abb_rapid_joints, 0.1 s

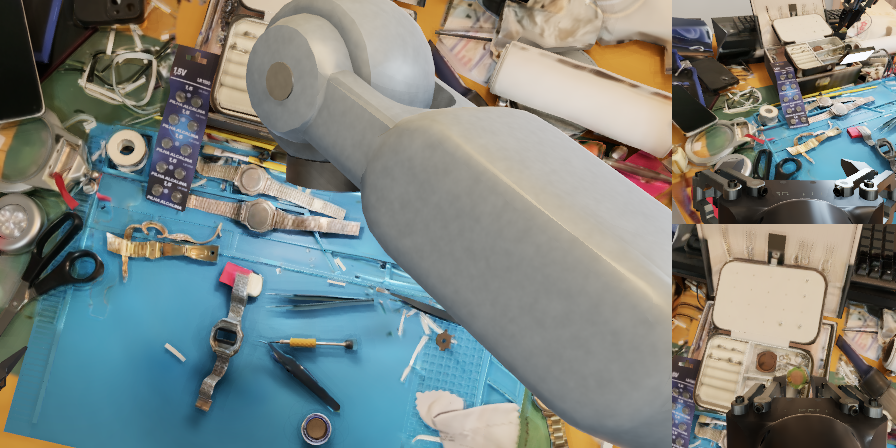R joints 40 83 -83 72 151 -27 51, 633 84 155, 43 11 -90, 26 -96 0, 26. L joints 108 -79 -73 -135 -14 34 45, 306 324 124, 79 -24 -57, -29 -96 0, 103. Camera 355 0 770, 21 7 -98, 34 -94 0
T_ROB_R: MoveAbsJ [39.6,83.0,-82.5,72.4,151.1,-27.2,50.8], vmax, fine, tool0;
T_ROB_R: g_MoveTo 25.9;
T_ROB_L: MoveAbsJ [108.1,-79.3,-72.7,-135.3,-13.7,34.2,45.0], vmax, fine, tool0;
T_ROB_L: g_MoveTo 103.2;

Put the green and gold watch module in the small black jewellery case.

T_ROB_R: MoveAbsJ [35.8,85.9,-81.5,66.0,148.0,-28.7,49.5], vmax, fine, tool0;
T_ROB_R: g_MoveTo 14.6;
